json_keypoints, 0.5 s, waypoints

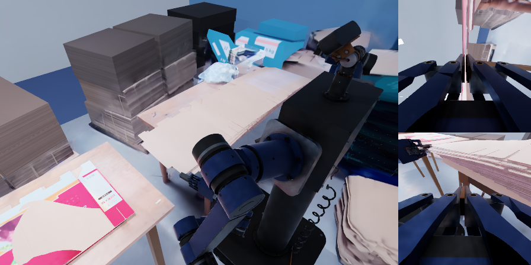R 242 -197 37, 61 61 -50, 71 -70 1, 0. L 370 242 18, 99 17 -1, 0 -9 -100, 2. Camera -173 690 887, 53 -55 -65, -71 -70 0
{"right": {"points": [168.5, -270.4, 97.6, 234.8, -189.9, 37.4, 249.0, -204.0, 37.6]}, "left": {"points": [251.9, 222.2, 19.5, 370.2, 241.4, 7.3, 370.2, 243.3, 28.9]}}

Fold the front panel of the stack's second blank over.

{"right": {"points": [169.0, -269.2, 100.1, 234.5, -188.3, 39.5, 248.7, -202.3, 39.5]}, "left": {"points": [251.7, 223.6, 33.7, 370.0, 243.3, 22.8, 370.0, 244.3, 42.8]}}
